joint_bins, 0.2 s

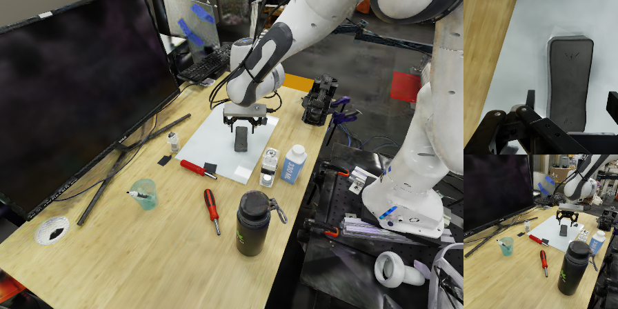R joints 12 23 -21 -129 18 150 45, 524 -98 68, -1 1 -100, 94 34 -1, 75. Camera 270 560 717, 28 -61 -74, -91 -41 0

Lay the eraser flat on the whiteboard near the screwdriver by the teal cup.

124 137 133 130 134 135 124 220
